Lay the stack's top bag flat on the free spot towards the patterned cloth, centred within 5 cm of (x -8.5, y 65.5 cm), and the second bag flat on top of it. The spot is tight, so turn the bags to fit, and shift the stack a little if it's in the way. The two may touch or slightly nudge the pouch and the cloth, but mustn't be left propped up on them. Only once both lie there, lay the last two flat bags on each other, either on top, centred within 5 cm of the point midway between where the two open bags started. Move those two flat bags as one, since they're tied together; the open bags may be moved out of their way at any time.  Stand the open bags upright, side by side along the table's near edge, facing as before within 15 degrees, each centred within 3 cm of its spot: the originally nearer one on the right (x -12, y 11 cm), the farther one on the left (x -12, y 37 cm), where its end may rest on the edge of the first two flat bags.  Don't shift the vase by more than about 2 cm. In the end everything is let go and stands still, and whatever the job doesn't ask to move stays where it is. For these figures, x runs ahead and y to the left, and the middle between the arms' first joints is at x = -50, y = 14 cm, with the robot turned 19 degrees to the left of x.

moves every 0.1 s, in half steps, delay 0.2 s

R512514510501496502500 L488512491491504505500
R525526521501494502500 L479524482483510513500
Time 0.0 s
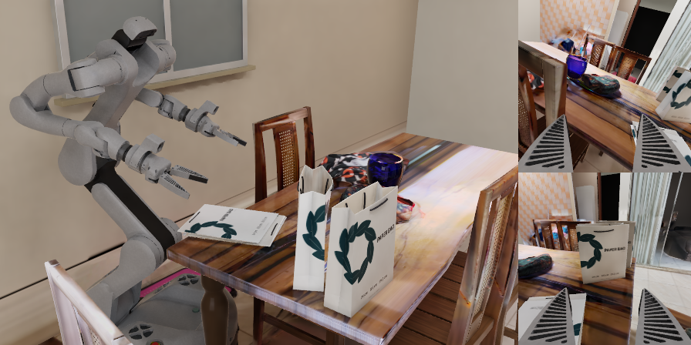C520 R451657644589535470467502406119e307611717 L481659769587537468478471407118e333587811

R547548540499488504493 L460548468472518521485e526506578
R561566550500486506493 L449560455463524526485e541518600
R574574556500484506491 L438572446458532530481
R579576558500482506494 L437572444454532532488
R579576558500480506491 L438574446455530534482
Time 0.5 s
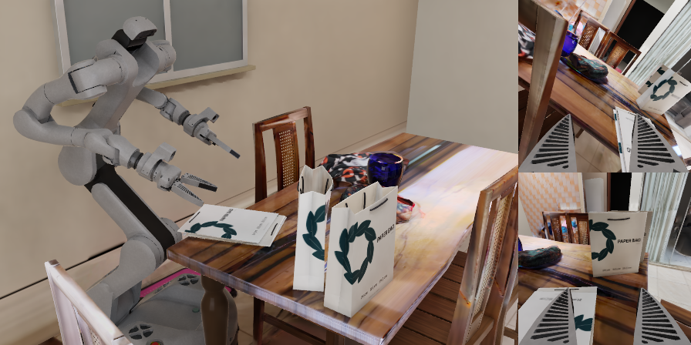C520 R463670655589539479476502403108e311621711 L471671761572540444472442423095e339591824

R579576558500480506494 L440572447454530532488
R580576560500480506491 L441572449454530532482
R579576558498482507494 L442572453454530532489
R562568541498486505495 L443570450454530532483
R544560527499492503500 L447570454456530531488
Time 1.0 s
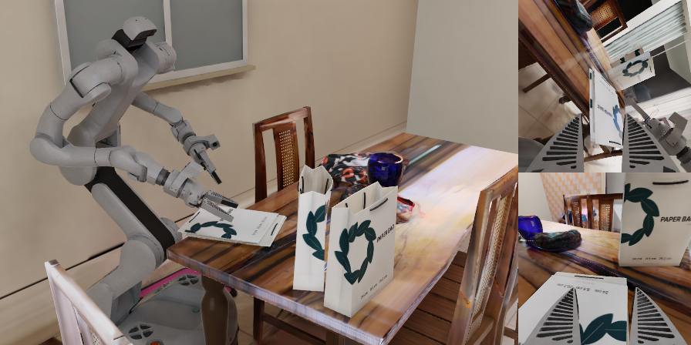C520 R481692671589546494493502400093e324638702 L453690748542527413480409463064e359609838

R525548516 L456564456459528528483
R514540508 L461566459463526526489
R507530502 L487548458478516515495
R504522501 L513530461493506505500
R502514499 L510510475e526514495
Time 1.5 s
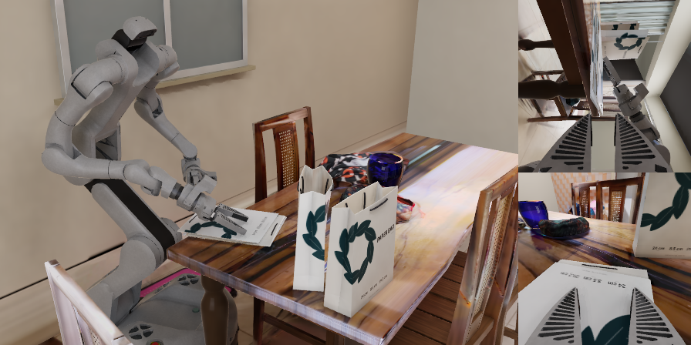C520 R487704675588547497496501400091e331644699 L440705735518502402500400498039e384630840

R498512501 L503504490e516502503
R496510501 L505502502
R496510499
R496510499
R496510501
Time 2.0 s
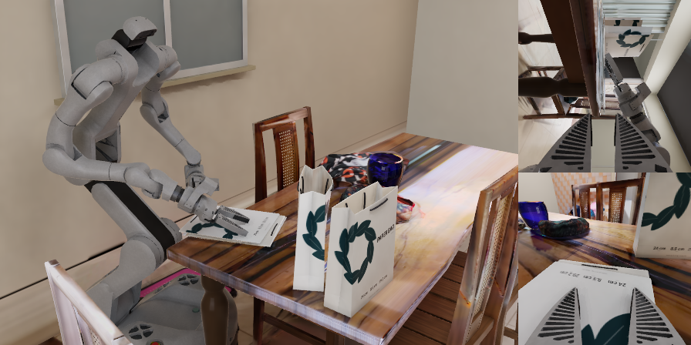C520 R488704675589546497497501400091e330643700 L441707732517501401500400499039e390634838

R496510501
R496510499
R496510499
R496510501
R496510501
R496510499
R496510499
R477508502
R459506504
R446508505
R446510505
R464492500
R482474496
R487452477
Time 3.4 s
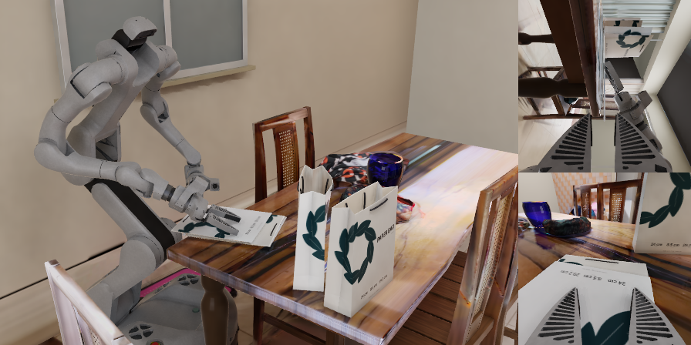C520 R478704676589546497497501400091e324639700 L441707732517501401500400499039e390634838

R482442462
R475434449
R472428442
R477442455
R483458472
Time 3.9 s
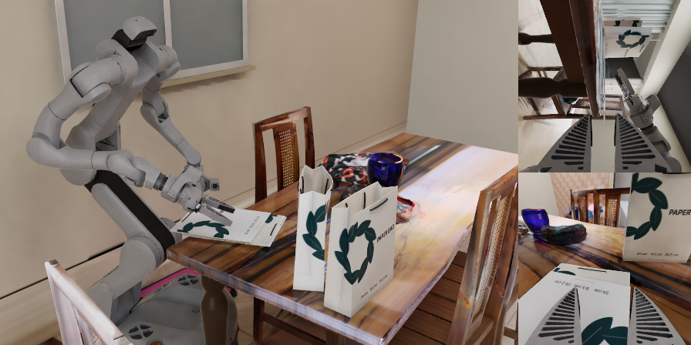C520 R474688665588547497496501400091e320637699 L441707732517501401500400499039e390634838

R491480486
R497494497
hold
hold
L501500485
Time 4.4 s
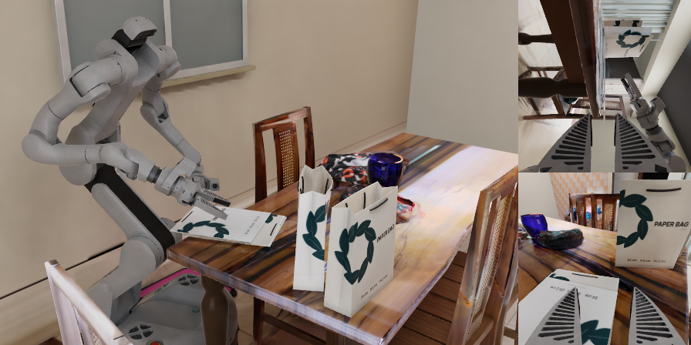C520 R472683661588547497496501400091e319636697 L441707732517501401500400499039e390635838

L504500471
L505496462
L505494462498498501500
L503494478498498501461
L499494492498500501461e508498505
L499496496500500500482e510496509
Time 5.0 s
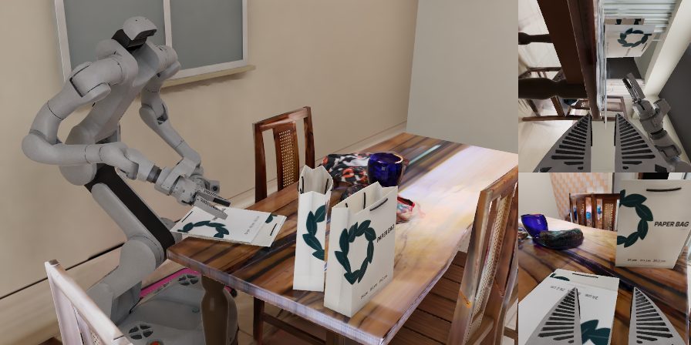C520 R472683661588547497496501400091e319636697 L442707725518501402500400499018e389636836

hold
L498486501
L498472501
L498462501
L496462501
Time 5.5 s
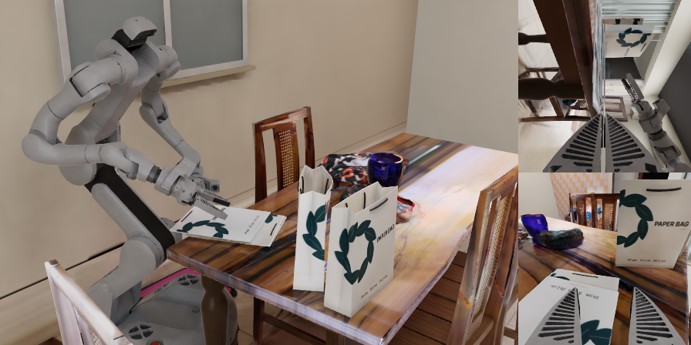C520 R472683661588547497496501400091e319636697 L442703725518501402500400499002e389634838

L496476501
L496492499
hold
hold
hold
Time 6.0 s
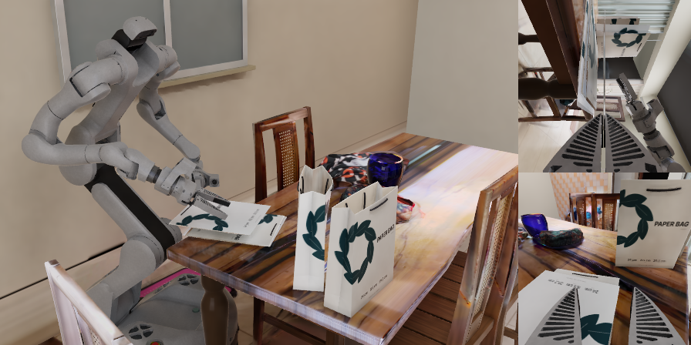C520 R472683661588547497496501400091e319636697 L442699725518501402500400499002e384631839

L513498517498492501499
L527498533498484501499
L552498560500470500499
L567498578500462500499
L573502588500456500499
L581502592500452500499
L588502589500452500499
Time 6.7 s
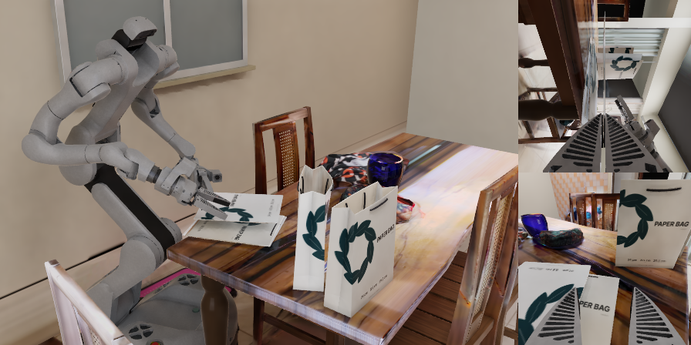C520 R472683661588547497496501400091e319636697 L459699743547500412500400499002e377629837

L590504584500454500499
L600502574498456501499
L608502567498456501499
L614508556500458500499
L617512546499460498499
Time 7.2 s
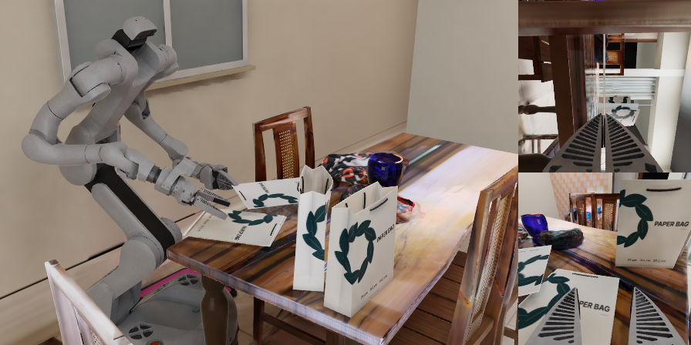C520 R472683661588547497496501400091e319636697 L481700762575501434501400499002e370631830

L608516533499466498499
L598522524499474498499
L568522511499484498499
L542522504499490498499
L518526498
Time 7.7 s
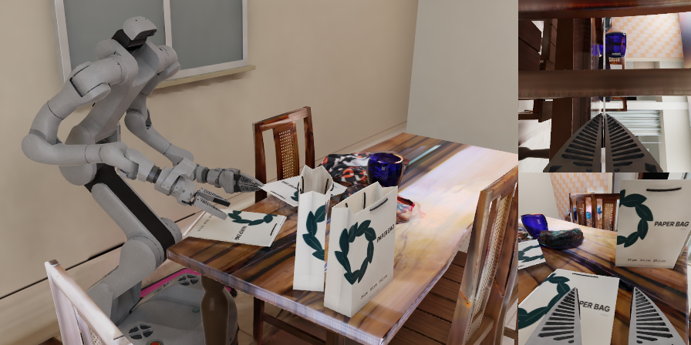C520 R472683661588547497496501400090e319636697 L505705770589501455500400499002e372640819

L507528491
L502516493500500500525
L502504495502500499525
L501500496502500499517
L499500496
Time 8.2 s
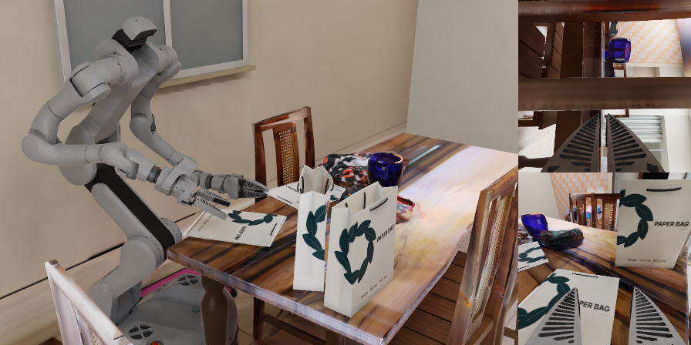C520 R472683661588547497496501400090e319636697 L508710770591500458500400500024e377644816

L499500496
L499502496
L499502496
hold
hold
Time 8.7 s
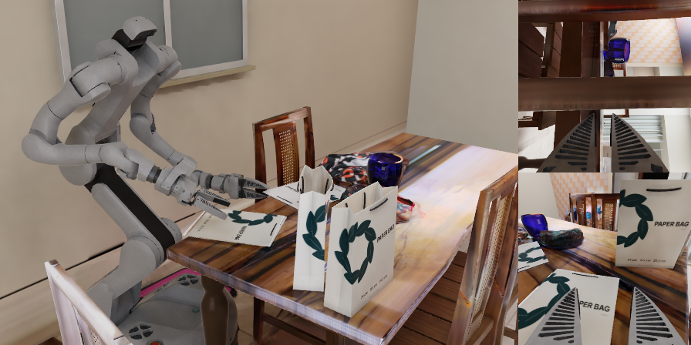C520 R472683661588547497496501400090e320637697 L507710770591501458500400500025e376643817

hold
R515510505 L480500509
R530518512 L460500519
R559530521 L431500515500510500500
R579540524 L410498510500518500500
R592544524 L387500493500530500508
R596544524 L373498474501538502508
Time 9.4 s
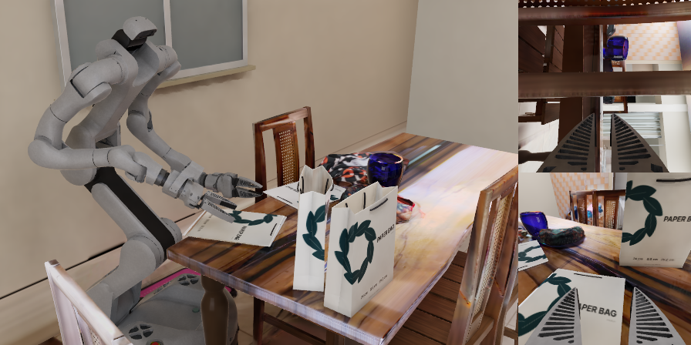C520 R481689666588547498497502400090e326641696 L495709771588500452500400500025e373639821

R573544518 L371498467501544502510
R549544512 L372496464501544502507
R526538507 L383498454501546502506
R515532505 L391498440501548502500
R508524504 L402498425500552500500
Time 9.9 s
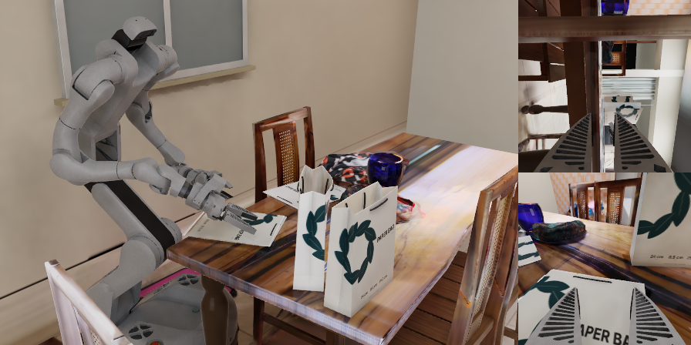C520 R495702671588547498496501400090e339648696 L463708760564500423500400499037e375632833

R505520502 L411498413500554500500
R490508508 L428494414499550498500
R471508515 L437492415497546499500
R455508523 L468494431497528499500
R449508525 L498496448499512498500e530508500
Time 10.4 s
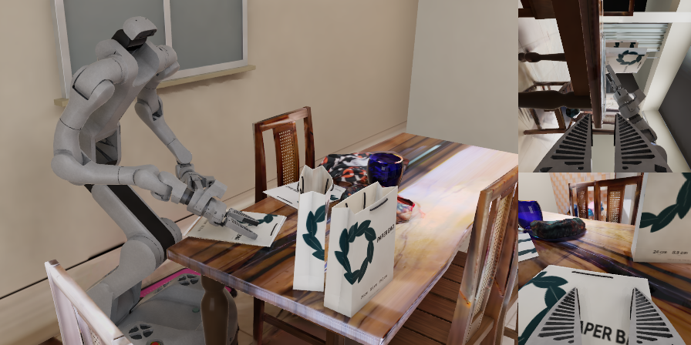C520 R493705672589546497496501400090e336647697 L439708736522500403500400500038e386632839

R448508526 L504498471e519500506
R448508526 L511494496
R449508525 L510496503
R453508524 L507496502
R469490515 L506496500
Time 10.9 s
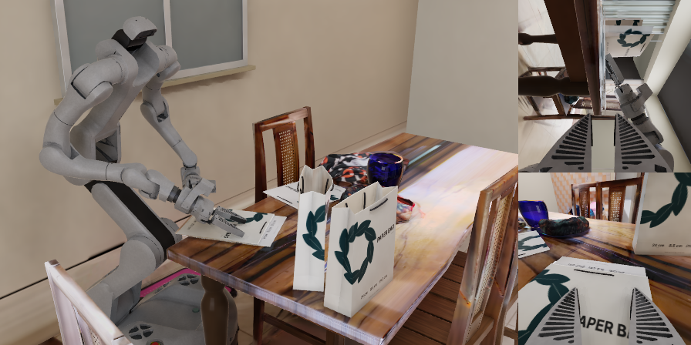C520 R483705676589546497496501400090e328642699 L438708731518501402500400499038e391634839

R486472507 L506496500
R490452484 L504498501e512494509
R486442467 Le514494510
R478432451 L501502504
R475426443
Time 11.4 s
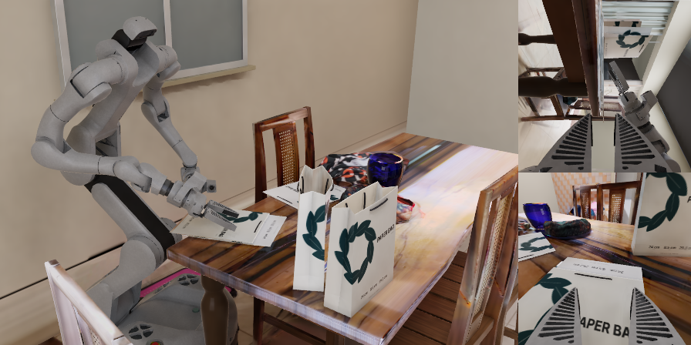C520 R477697674588547497496501400090e322638699 L439708731519500402499400500038e392633840

R479440454
R485456471
R493480488
R497494499
R498500501
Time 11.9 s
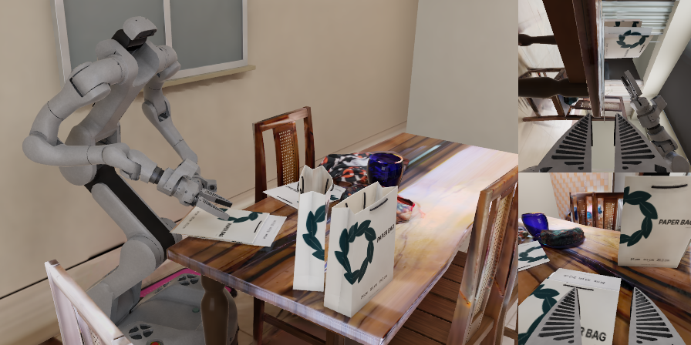C520 R473684663588547497496501400090e319636697 L439708731519500402500400500038e393633840

hold
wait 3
L502500487
L501500474
L505498466
L507498466
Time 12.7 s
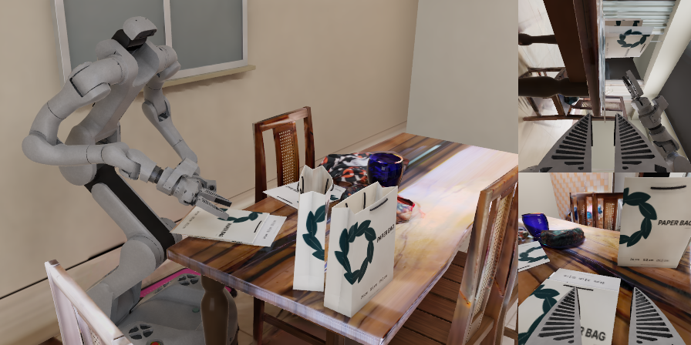C520 R473684663588547497496501400090e319636697 L439708729518501402500400499038e393633840

L505496479500500500462
L501496491500502500462
L499498498498500501482e510498505
hold
L503488503
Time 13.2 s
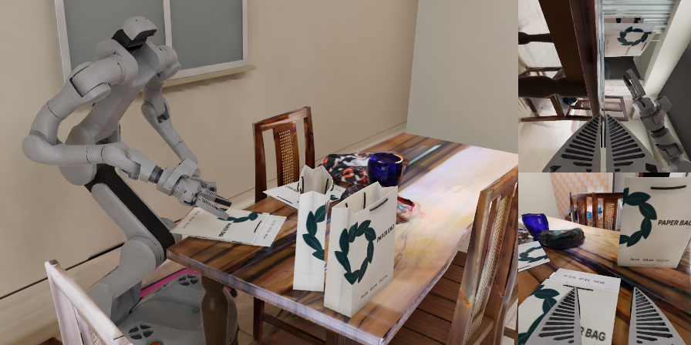C520 R473684663588547497496501400090e319636697 L439708724518500402500400500002e392634839

L503472503
L498464501
L496464501
L496478499
L494492500
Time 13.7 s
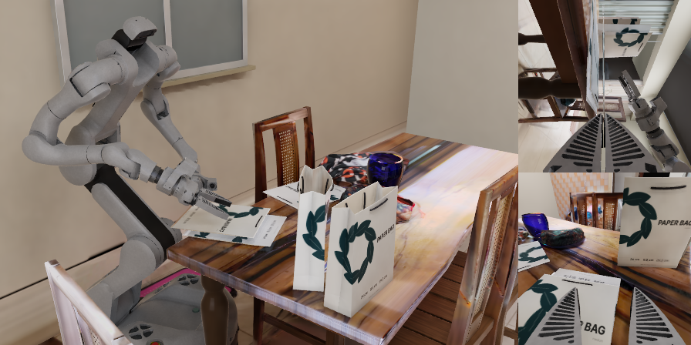C520 R473684663588547497496501400090e319636697 L440701724519500402499400500002e391632841

hold
hold
hold
hold
hold
hold
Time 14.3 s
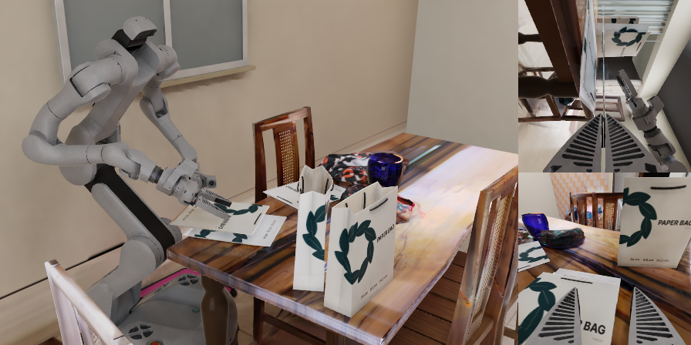C520 R473684663588547497496501400090e319636697 L439700725519500402500400500002e389630842

hold
L516500515500490500499
L533500533500480500499
L561502561502464499499
L581502581501452502499
L590504588501446502499
L596506586501444502499
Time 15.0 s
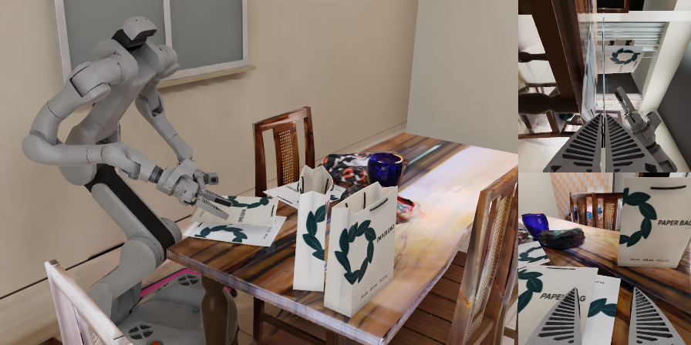C520 R473684663588547497496501400090e319636697 L452700736541500409499400500002e382629840

L605504577500444500499
L613502569500446500499
L622500560500450500499
L630500552499452498499
L623506540499458496499e496548425
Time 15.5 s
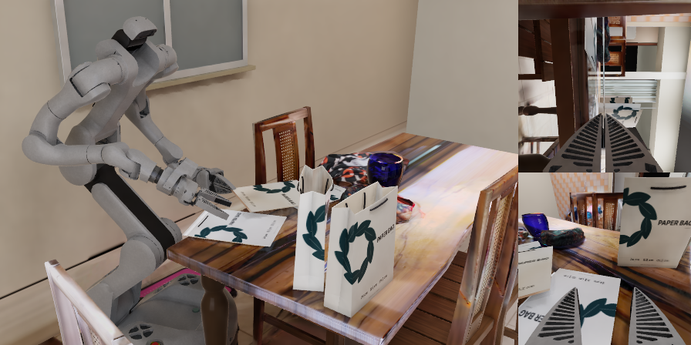C520 R473684663588547497496501400090e319636697 L483702757581502441501400499002e370632829

L614510533499462498499e509552426
L578518516500476500499
L547518506499486498499
L523526498499494498499
L510526492
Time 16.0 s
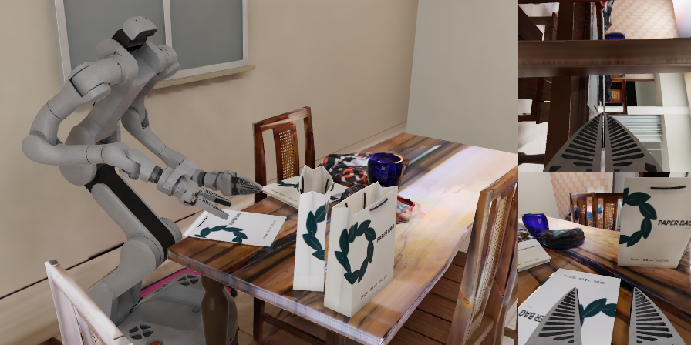C520 R473684663588547497496501400090e319636697 L503706763592501461501400499002e371640818

L504516492500500500525
L502502495502500499525
L501500496502500499517
L499500496
L499502496
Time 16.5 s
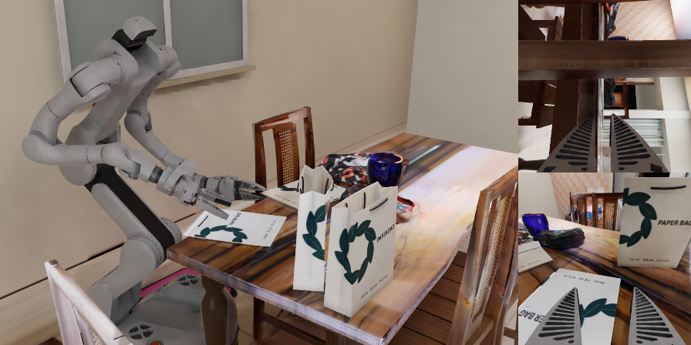C520 R473684663588547497496501400090e319636697 L504709763593501462501400500024e374643816

L499502496
hold
hold
hold
hold
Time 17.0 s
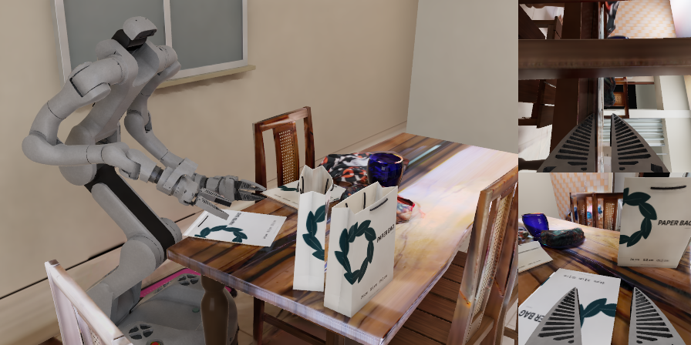C520 R473684663588547497496501400090e321638694 L504709762592501462501400499024e373642816

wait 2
R512484498500494500500 L481500507
R521466494500488500500 L461498516
R540434487498480501500 L430500513500508500500
R554412484499474503500 L410502505500516500500
R566392482496472501500 L389508483501530502511
R571384478496470499500 L376508464501542502511
R574380475496468499500 L378508453501544502511
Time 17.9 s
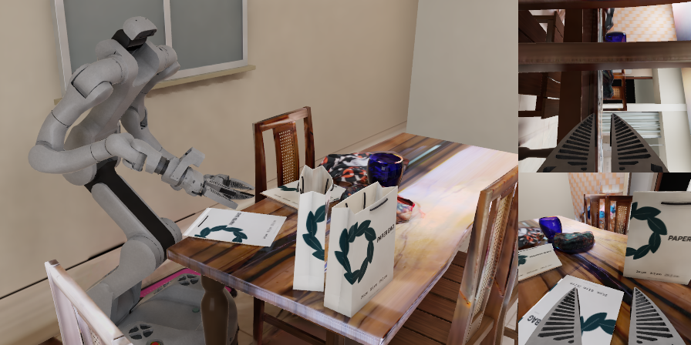C520 R481669661586550514515502401090e336645676 L486708762588500452500400500029e370637821

R574382471496470501500 L386508444501542502507
R575380466494470500500 L398504431501538502500
R574380462494470500500 L405502422501536502500
R573394460496472499500 L420498416498532501500
R576404453496476499500e586392387 L434496418498528501500
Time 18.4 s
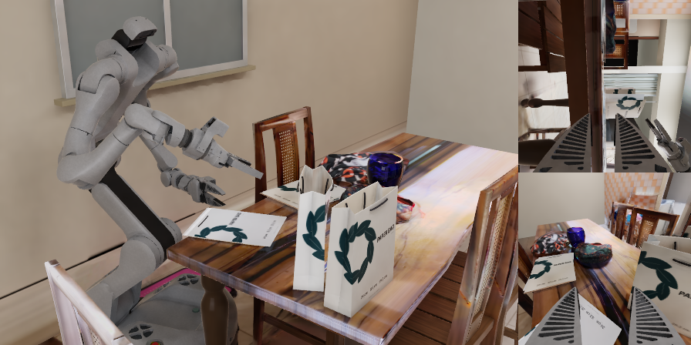C520 R498642658577551539544503410090e371643641 L458710745565501424500400499039e373633830

R575428449496480499500e568398411 L472494436499518498500
R574444435495486498500 L504496454499508498500
R576466434497488497500 L510498475
R580480428497490497500 L505498490
R580490428497492497500
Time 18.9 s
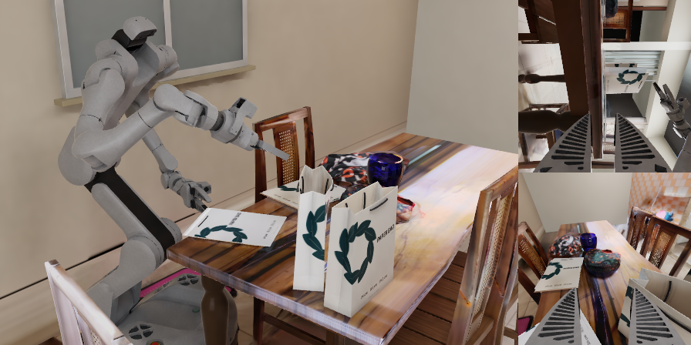C520 R515629648567553552560503420090e391623622 L451710730554500416500400500039e375634830

R581492425499494496500e569446492
R567494444499494496500e558452496
R551484454498496494500
R530486476
R513492495
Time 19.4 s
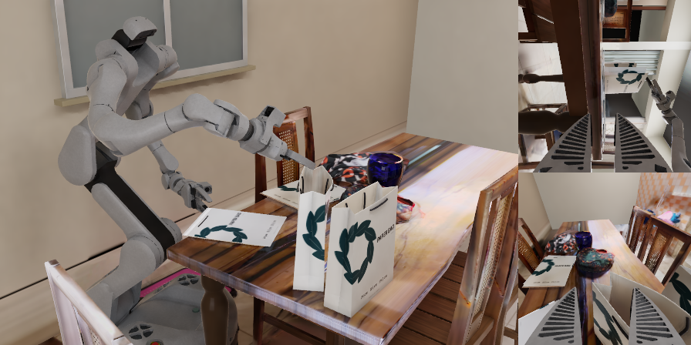C520 R531631633564553556565502424090e404613619 L451710730553500416500400500039e375635830

hold
hold
hold
hold
hold
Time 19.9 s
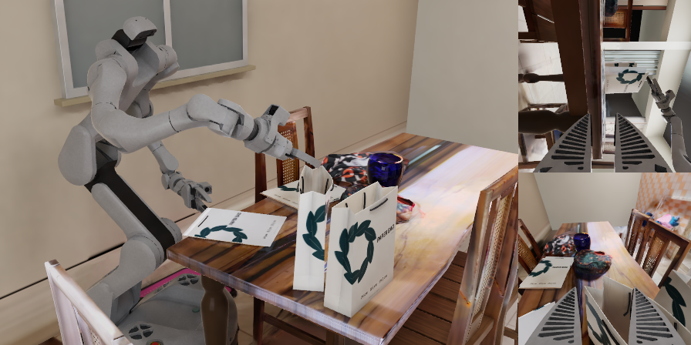C520 R532630632564552556566501424090e407611620 L451710730553500415500400500039e375635830

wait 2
R500516500 L508500486
R500530500 L516498475
R497550499 L526496461
R497560499e480514497 L531496452
R498554501e479510495 L531494457
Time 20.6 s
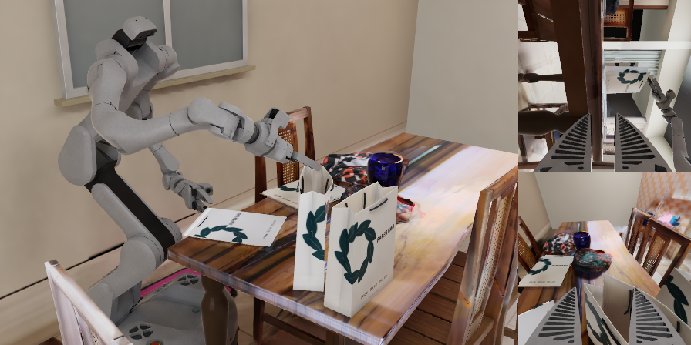C520 R533635632564553556566500425090e406612620 L454710725553501415500400499039e376636828

R497540492 L526494465
R499522496501502502460 L515496482500500500461
R498512501503502501460 L506496493500500500461
R499504503503500501460 L503498501500500500481
R498502501500500500460e493494494 L503500501500500500491
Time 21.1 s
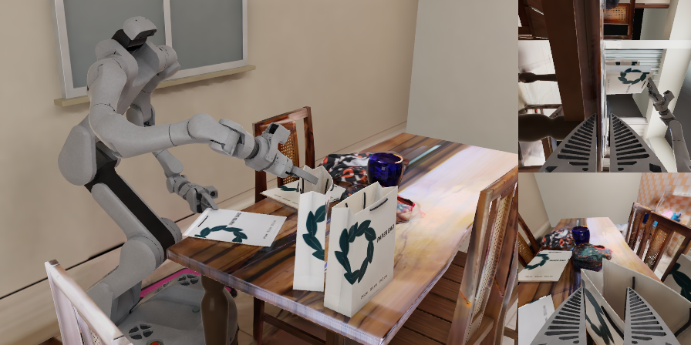C520 R533643632564553556565501424047e404614620 L458709718553500415500400500009e377639826

R500502500500500500463e493492492 L501480502500500500493
R498498494500502500489 L501460504500500500494
R501496497 L502450506500498500494
L502448506
R497476503 L499468504
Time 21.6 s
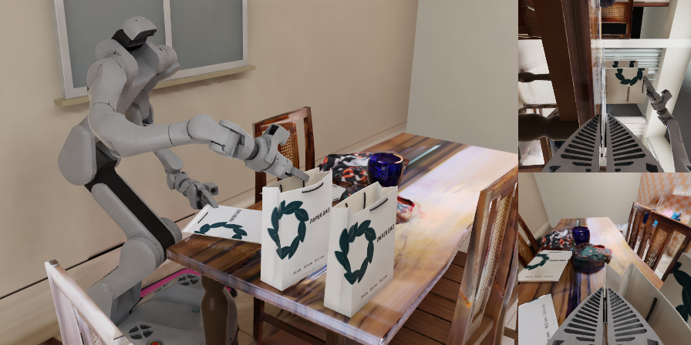C520 R532643632564553556565501424003e403613619 L458704718553501415500400499006e375637827

R493454505 L499488504
R492422507 L502496506
R490398508e499450475 L504496505
R492406507e500450477 L504496505
R495426498 L504496505
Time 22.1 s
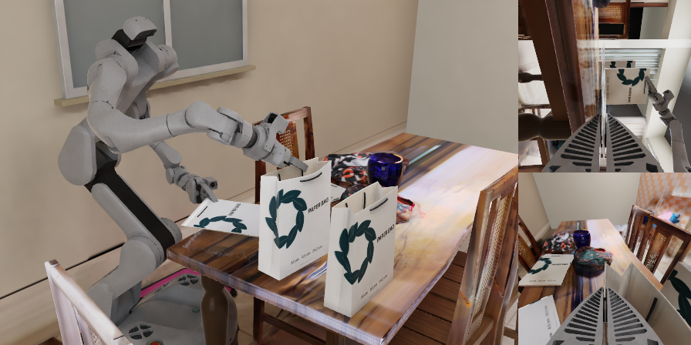C520 R531630634564552557565502424003e403610617 L458700718553501415500400499006e372634829

R497460499 L503498503
R499488503
R498500505
R498502505
R497502503
